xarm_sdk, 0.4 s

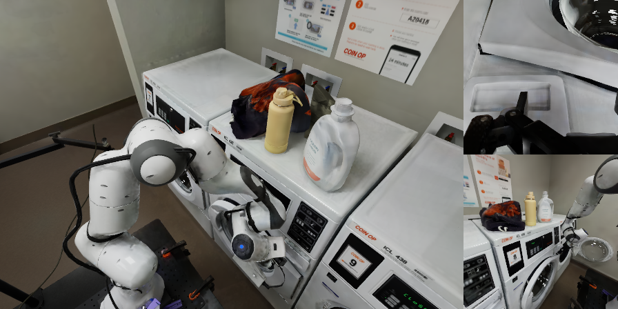R 462 -213 -289, 54 0 -84, 0 100 1, 83. Camera 40 -434 663, 48 54 -69, 75 -66 0
arm.set_servo_cartesian([462.1, -212.7, -289.4, 179.6, 32.7, 179.5])
arm.set_gripper_position(850)

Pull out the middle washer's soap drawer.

arm.set_servo_cartesian([467.1, -216.7, -287.4, 180.2, 33.7, 180.0])
